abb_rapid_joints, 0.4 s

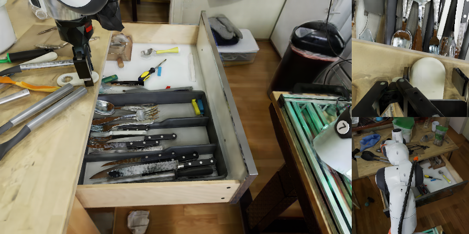R joints -11 39 1 -83 -1 121 -25, 705 -121 231, -1 0 -100, -26 97 1, 63. Camera 496 359 630, -4 -66 -75, -100 -1 6
MoveAbsJ [-10.9,38.5,1.4,-83.4,-0.9,121.3,-24.6], vmax, fine, tool0;
g_MoveTo 62.6;

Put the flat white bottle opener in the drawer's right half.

MoveAbsJ [-10.8,40.3,1.7,-81.0,-1.3,121.1,-25.4], vmax, fine, tool0;
g_MoveTo 62.4;
